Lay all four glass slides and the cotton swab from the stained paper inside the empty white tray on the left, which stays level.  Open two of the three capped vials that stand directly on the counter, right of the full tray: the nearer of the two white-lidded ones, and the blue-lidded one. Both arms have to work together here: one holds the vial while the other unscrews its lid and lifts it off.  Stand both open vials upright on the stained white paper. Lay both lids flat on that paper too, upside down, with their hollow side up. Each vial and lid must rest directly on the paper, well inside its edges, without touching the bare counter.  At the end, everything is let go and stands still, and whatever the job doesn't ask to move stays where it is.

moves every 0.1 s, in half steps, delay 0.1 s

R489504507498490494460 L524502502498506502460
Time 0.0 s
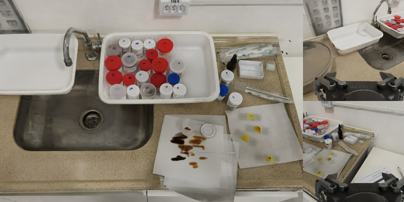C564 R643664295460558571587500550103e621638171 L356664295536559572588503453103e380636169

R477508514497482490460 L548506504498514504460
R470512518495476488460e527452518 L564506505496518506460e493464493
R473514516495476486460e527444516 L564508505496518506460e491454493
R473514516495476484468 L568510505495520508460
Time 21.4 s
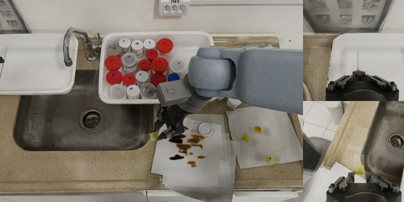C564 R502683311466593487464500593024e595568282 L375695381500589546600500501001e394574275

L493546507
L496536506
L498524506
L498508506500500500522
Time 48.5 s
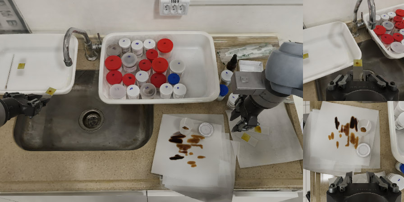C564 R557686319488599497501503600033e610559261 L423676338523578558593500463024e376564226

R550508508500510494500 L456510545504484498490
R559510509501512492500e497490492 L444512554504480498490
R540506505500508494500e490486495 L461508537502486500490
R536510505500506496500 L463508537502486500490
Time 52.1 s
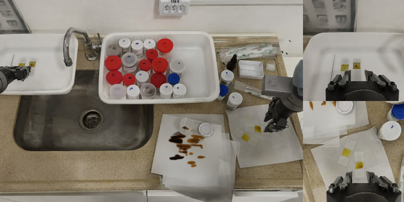C564 R586698323501600500520500598033e605557264 L393695376501573569600500499034e376582257

L498496496
hold
hold
hold
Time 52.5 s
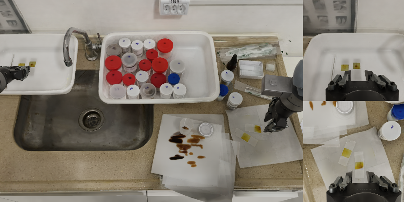C564 R586698323501600500520500598033e605557264 L393694376501573569600500500034e375581255

R500510500 L505476482498504500500
R500518502 L513452467498508500500
R498522500 L518440469500510500500
R498524502 L527448462498512500500
R498528502 L530450456498514500500
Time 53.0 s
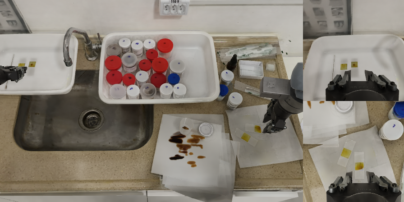C564 R586701323501600500520500598033e605558266 L395686370504574567600500494034e373578247

R498520502 L522466472498510500500
R498514502 L526480472498510500500
R500512502 L535484463498512500500e487508461
R500512500 L544486457498514498500e485510457
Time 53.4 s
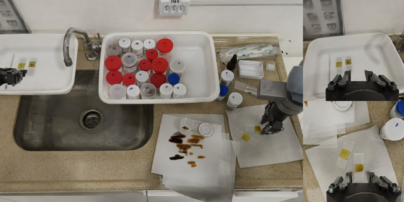C564 R586704324501600500520500598033e605560268 L400680363508575565599501486034e371576238

R500510500 L546490457498512500500
R500506502500500500482 L546492455498512500500
R500504500500500500482 L548492456498514500500
R498504500500500500487 L546492455496514500500
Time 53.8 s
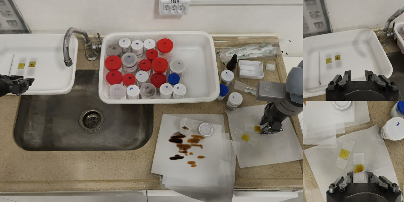C564 R586706324501600500520500598026e605561269 L408678354514576563597501477034e369577231

R498502498500500500492 L546490457496514500500
R492474497500498500492 L541492459498512500500
R484444495500498502492 L539494461498512500500e515466487
R488448499 L530496470498510500500e518464495
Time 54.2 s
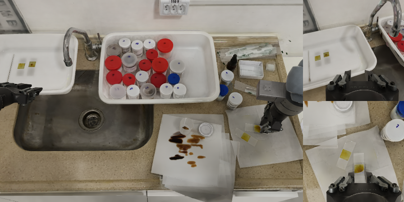C564 R584701324500600500519500598024e604559267 L417676345521578560595500468034e370575226

R476454498500496502490 L524494474498508502500
R463450491498494504490 L526494470498508502500
R458446495500492504490 L528494472498508500500
R452454494500492506490 L535494469498510500508
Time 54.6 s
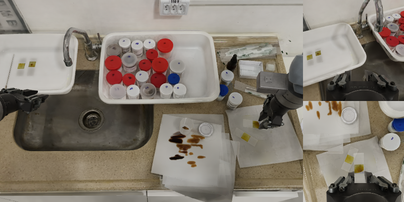C564 R579692323498600499516501599024e603554262 L422675340523578558593500463034e372570225

R445458490499490508490e502488480 L539494463498512502508e517472491
R462472493500492504490e505494486 L528496474498510502506e516472497
R462486495502492504490 L530498476498510502500
R451492490500490506490 L538496471498512502500
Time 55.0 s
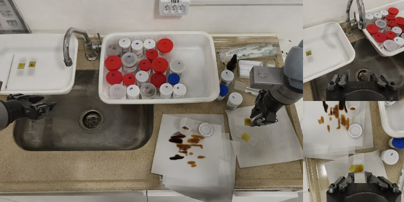C564 R571685322495600499511501599024e602551259 L428674334526579555590500457041e374567223

R439494489499488508490 L551496466498516502500
R439498489499488508490 L553496468498518502500
R439500487497488508490 L554498472496518502500
R439500487497488508490 L556502474496518502500e518476522
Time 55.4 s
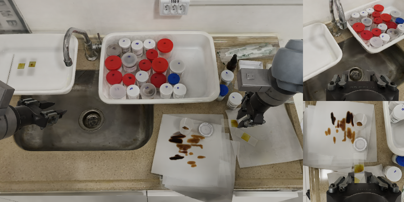C564 R559684320490599499503502600024e602552261 L437674328531580551585500448042e375564223

R439500489499488508490e501512514 L556502476498518504500e522474528
R439502487499488508490e503514514 L556504476498520504500
R441500489499488508490 L558504479496520504500
R441500489499488508490 L558504479496518504500
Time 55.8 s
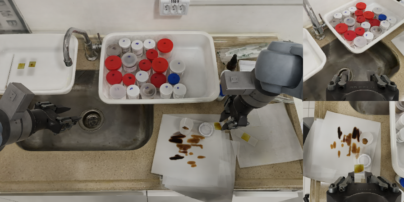C564 R547684318484599497495502600024e601553264 L449674324535582545578501437042e378561228

R439500489499488508490 L558502479498518502500
R439500487497488508490 L558504477496520502500
R441500487497488508490 L558502479496520504500e529476538
R441500489499488508490e494514522 L556502478498520504500e533474539
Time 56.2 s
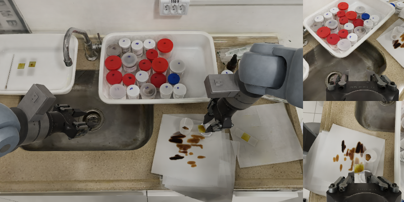C564 R535684316479598495486503599024e598554268 L460674320539584538569501427042e382558235

R441500491499488508490e496516522 L558504479498520504500
R441500491499488508490 L558504477496518504500
R443500491499490508490 L558502479496518502500
R441498491499490508490 L556504478498520502500
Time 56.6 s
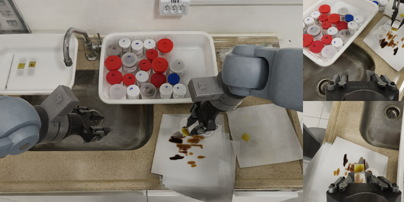C564 R523684314474596492478502598024e596557272 L471674316542585531558501419042e388554243

R440500493499488508490 L556504478498520504500
R440500493499488508490 L558502481498520504500
R464500497500494504490 L535500489498512502500
R468498497500494504490 L529502490498508502500
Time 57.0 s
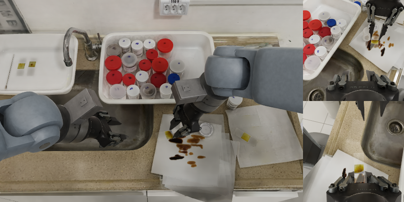C564 R512684312470595489471502596024e592558276 L482675312544587524547501412042e394551250

R466498497502494504490e497514514 L533502491498510502500
R464498495500494506490e495514516 L535502489498512502500
R478500496 L521500494498506500500
R486500499500496502490 L516500495500506500500
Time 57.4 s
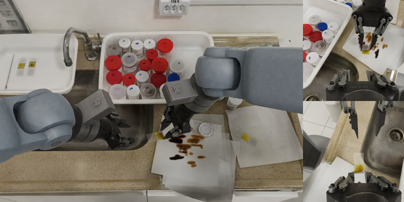C564 R506684311467594488467501595024e591560279 L488675309544587520541500409042e399550254

R486500499 L516500495500506502500
R488500499 L519500493500506502500
R490500499 L514500495
R490498499500498502490 L512502495498504500500
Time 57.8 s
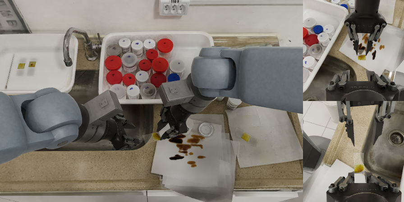C564 R504684311467593487466500594024e589560280 L491675308544588518538500408042e401549256

R490500499 L512502495
R492500501 L514502497500504500500
R492500501 L512500497500504502500
R496498502 L506500500e514492505
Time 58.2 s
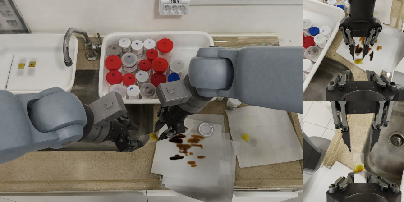C564 R502684311466593487465500594024e589560281 L494675307544588517535500406042e402549257

R498500500
hold
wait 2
L510516503
L518532505
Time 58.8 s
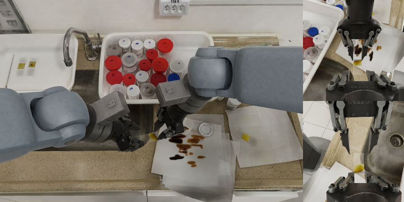C564 R502684311466593487465500594024e588560281 L494676308544588517535500406042e404549258

L516536503
L514530503
L508516503500500498475
L504506500500502500475
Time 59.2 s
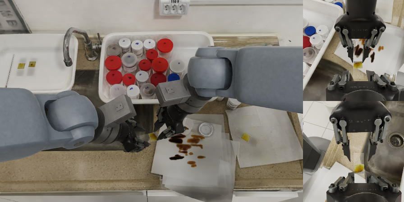C564 R502684311466593487465500594024e588560281 L497682308544588516535500406038e407550264

L500500502500500500482
L500500500500500500493
L500500500500500500493
L500502500500500500493
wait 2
R500498500500498500514
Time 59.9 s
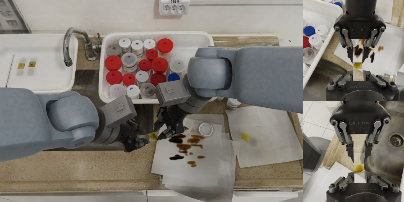C564 R502684311466593487465500594024e588560281 L497682308544588516535500406024e407551265

R500498502500498500510
R508488503500500500507 L476482500
R516478505 L452464502
R518474505502502500500 L446456504
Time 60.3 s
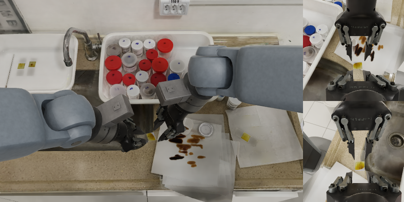C564 R502682311466593487465500594033e589560280 L494680309544588516534500406024e405551262

R524486506500506498500 L444462504500494498490e447500434
R530494502498510496500 L439464505500492498490e447504432
R524498500498508496500 L456476502
R526502498500510496500 L455482508502492498490
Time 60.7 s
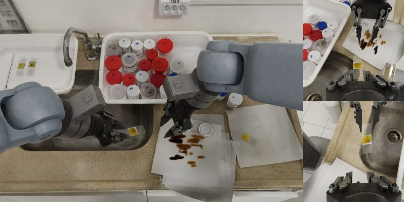C564 R507679313467594489469500595033e592558276 L482672310544588518538500407024e394551248

R536506499498514494500 L445484512502486498490
R548508500498516494500 L436492521502478496490
R552506502499518492500 L436500523504474496490e476508454
R550506500499518492500 L436504523504474496490e481506458
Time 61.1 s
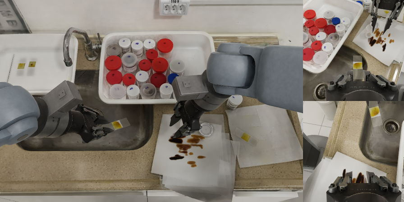C564 R514681313470595492479502598033e595557273 L471671313543587525548500413024e388553240

R548506500498518494500e526502480 L440502523504474494490
R550508500498520494500e524500480 L436504527504472494490
R548508500499518492500 L440504523502474494490
R548508500499518492500 L440504523502474494490
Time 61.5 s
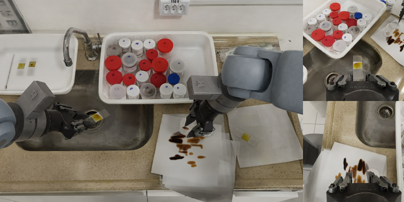C564 R524682314474597495492503600033e600557269 L458672319540585535564501423024e384555232

R550508500499518492500 L435504529504472494490
R550508500498518494500 L437502529504474496490e490508475
R548506500498518494500e491478481 L439502529504474496490e492508479
R552508500499520492500e483472481 L435504533504472496490
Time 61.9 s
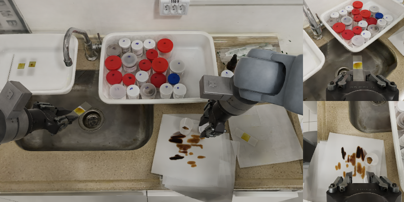C564 R534683314479598497505504600033e602556266 L445673324535582544578501437024e380558227

R550506502499516492500 L439506529504474494490
R550508500499518492500 L443506536504476496490
R552508502499520492500e485478487 L444506544504476496490
R554508500499520492500e475472488 L442508550506474496490
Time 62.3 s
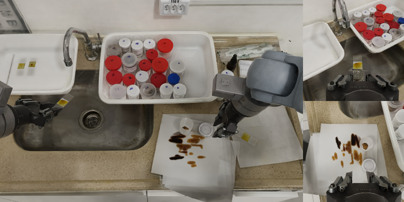C564 R544685315484599499519504598033e601552263 L433674331529580552588500452024e378561225

R538504501498512494500 L463506531504484498490
R534506501498512494500 L469510532502486498490
R542510501498516494500e474480498 L462510547504482498490
R552512504501518492500e466476499 L451514558504478498490
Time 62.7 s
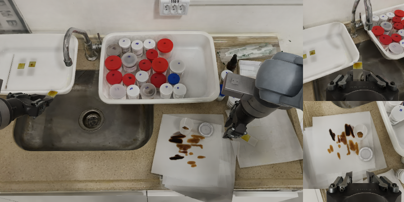C564 R552687314488599499529504596033e598549261 L425676339522578558593500464024e376564228

R540506505501512492500 L469508540502486500490
R534512503498512494500 L469508540504486500490
R540518503498516494500 L462510551504482498490e488528527
R550524502498518494500e471492514 L453516558504478498490e487532533
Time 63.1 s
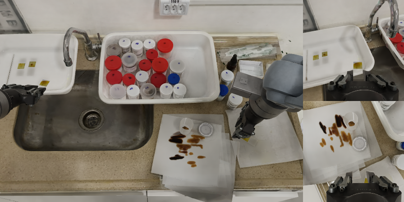C564 R560689315493600500539503592033e593546262 L417678348515577563597501476024e375568233

R534516501500512496500e461486513 L467510541504484498490
R536518503501512492500 L469510540504486498490
R540526503498514494500 L462514549504482498490
R548532500496516494500 L453518558504480500490
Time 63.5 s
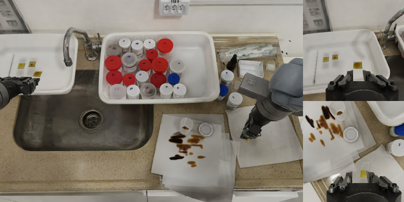C564 R567693316497600500548501588033e589545264 L410681358508575566599500488024e374572239

R532522503498512496500e476500520 L471510538502488500490
R520514502500508498500e467494517 L480514530502492500490
R518510501500506496500 L483522535502492500490
R514508499 L485536537500492500490
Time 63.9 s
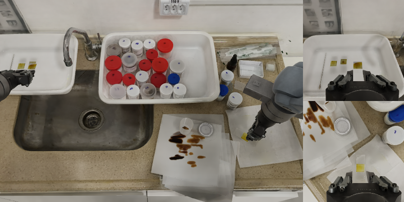C564 R573697316500600500555500584033e586546267 L404684366502573568600499497024e375575247

R506502500 L489540535
Re480494504 L493552536
Re475494506 L497560538
L499564538e514540555
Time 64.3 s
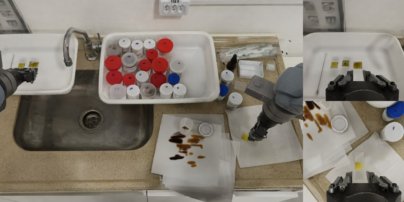C564 R574698316501600500556500583033e584546268 L402693373501573568600499500024e378578257

L498542526e507532535
L497530518
L500526520
L503524516
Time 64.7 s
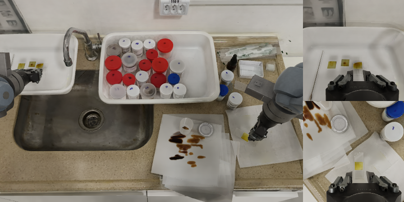C564 R574698316501600500556500583033e583546269 L402702378500573568600500500024e380584264

L499516510
L502504506502500500514
L502502500500500500511
L503484492500500500508
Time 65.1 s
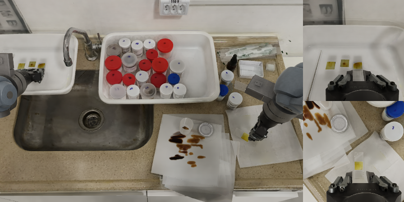C564 R575698316501600500556500583033e583546269 L402704380500573568600500500029e381585266

L503470488
L503466490
L503476490
L503480490
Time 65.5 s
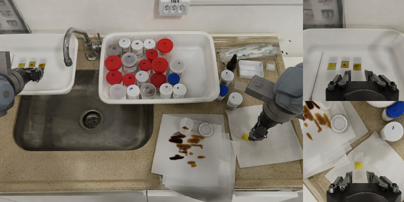C564 R575698316501600500556500583033e583546269 L402700378500573568600500500034e380583263

L503484492
L502486494
L500488494
L500488494
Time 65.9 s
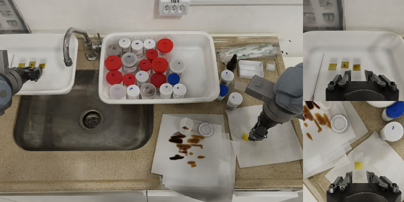C564 R575698316501600500556500583033e583546269 L402697377500573568600500500034e379581261

L500488494
L500490494e491502485
L500494496e493504489
hold
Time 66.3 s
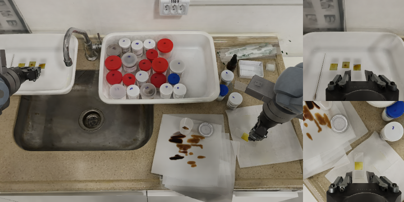C564 R575698316501600500556500583033e583546269 L402695375500573568600500500034e378581259

L504496500
hold
hold
hold
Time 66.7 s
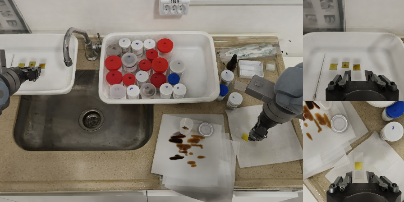C564 R575698316501600500556500583033e583546269 L402695375500573568600500500034e377581258

hold
R500510500 L505476484498506500500
R500518500 L513452469498510500500
R500520500 L515442469500510500500
R500522502 L523448460498512500500
R498528502 L526450454496514500500
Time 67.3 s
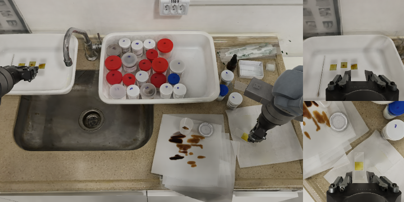C564 R575701316501600499556500583033e583547271 L404686370504574567600500494034e374578250

R498520500 L520466470498510500500
R498512500 L522480470500510500500e485508463
R498512504 L530486456498514500500e482512454
R498512502 L538486449496514498500
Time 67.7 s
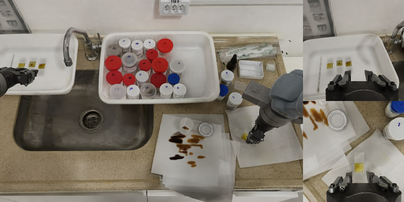C564 R575705316501600499556500583033e583550274 L409679361510575565599501484034e371577239

R498510502 L538488451496514500500
R498504502500500500482 L538494451496516500500
R498502502500500500482 L538494451498516500500
R498502498500500500487 L536492451498514500500
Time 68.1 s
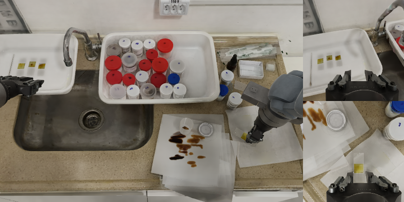C564 R575706316501600499556500583024e583551274 L416677351516577562597501474034e369577231

R498502498500500500492 L538492449496514500500
R492474497500498502492 L536492453496514500500e512468479
R484444497500496502492 L534492457498514500500e517460483
R488446501 L520494470498510502500
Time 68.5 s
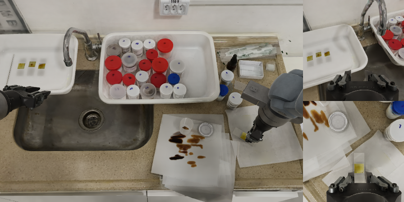C564 R573703316500600499555501583024e583549273 L422676343522578559594500466034e370575226

R478452500502492502490 L520496472498508502509
R462448495502488504490 L525496468498510502509
R460446499502488504490 L527496468498510500506e517468491
R454452498502484506490 L531496468498512500500e520464496
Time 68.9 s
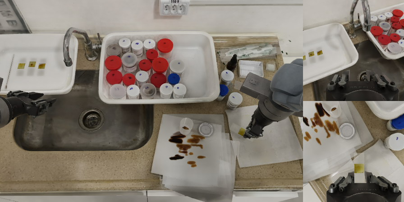C564 R568692316498600500551501586024e581543266 L427675337525579556591500460041e371571224

R448456496502480506490 L535496465496514502500
R462472497502486504490 L526498474498510502500
R462486497502486506490e513498491 L528500478498510502500
R452490496501482508490e518504495 L538500473498514502500
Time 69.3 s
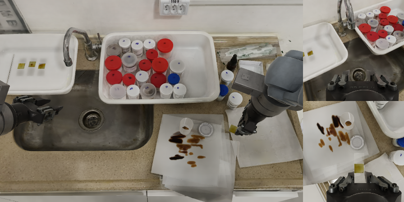C564 R559685315494600500540502592024e580540261 L434674331529580553588500452042e375566223

R438492495501478510490 L551500470496518502500e519472514
R438496495501476510490 L552502472496518504500e522470522
R440498493501476510490 L554502476498518504500
R440498493501476508490e513512511 L558504477496520502500
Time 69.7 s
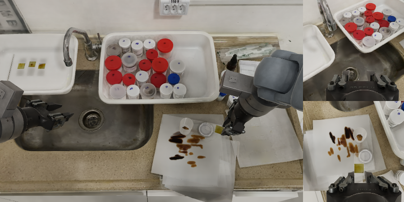C564 R548684315487599500527504596024e581541262 L443674326533581548582501443042e377563226

R440498493501476508490e515514513 L558504477496520504500
R438500493499478510490 L556504478498518504500
R440500493499478510490 L556504476496520504500
R442498497501478508490 L556506476496520504500e529472538
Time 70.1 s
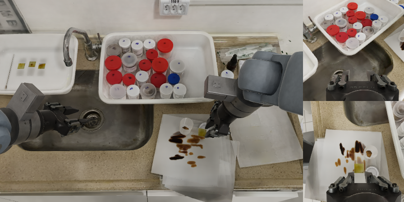C564 R536684313481598497510505599024e583543265 L454674322538583542573501432042e379560231

R442496497503476508490 L556504478498518504500e533472539
R442498497501476510490e506518521 L556504476496518504500
R442498497501478510490e510522523 L558504477496520504500
R440496499501478510490 L556504478498520504500
